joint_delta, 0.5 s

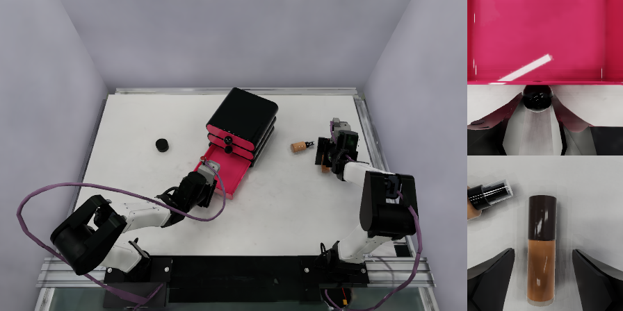R joints -6 96 44 10 -1 -2, 401 -342 43, 74 -5 -67, -7 -100 1, 60. L joints -43 82 25 16 -11 -9, 262 102 37, 68 -36 -64, -47 -88 0, 28. Camera -147 7 965, 51 0 -86, 0 -100 0

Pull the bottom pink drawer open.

R507537481569510507501 L500500500500500500498
